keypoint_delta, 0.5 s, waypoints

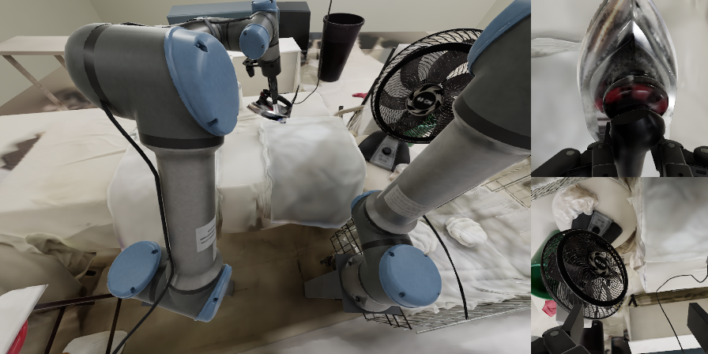R 549 -62 296, -2 88 48, -100 -2 0, 87. L 33 441 723, 13 99 4, -9 -3 100, 31. Camera 660, -1 82 57, 100 1 0

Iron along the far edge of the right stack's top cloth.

R500500500505500500496500500 L676526526525499466520496526
